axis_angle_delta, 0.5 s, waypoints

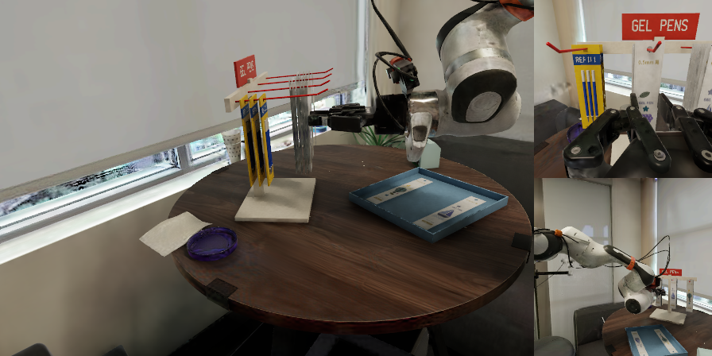R 731 75 208, 84 55 0, 55 -84 -1, 32. Camera 302 626 386, 67 -63 -39, -71 -70 -9

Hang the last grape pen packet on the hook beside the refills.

position: -0.5 -0.2 0.0; rotation: 0.48 0.86 0.18 0.2; gripper: 4.7
